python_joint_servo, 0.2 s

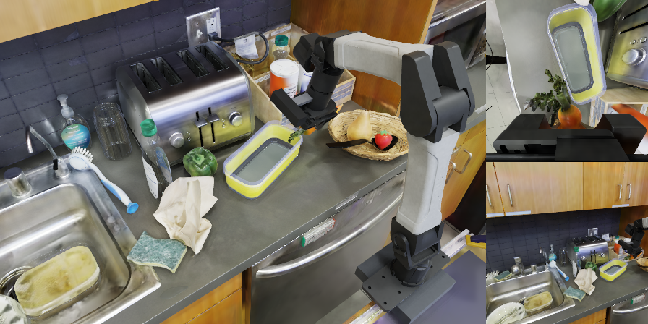R joints -8 103 85 -60 -5 -98, 380 -78 140, 21 7 -97, 98 0 21, 29. Camera -169 530 799, 58 -41 -71, -58 -82 0
arm.servo_j([-0.131, 1.795, 1.478, -1.046, -0.094, -1.704])
arm.gripper.move(0.029)

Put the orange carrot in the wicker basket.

arm.servo_j([-0.339, 1.719, 1.431, -1.038, -0.132, -1.674])
arm.gripper.move(0.000)
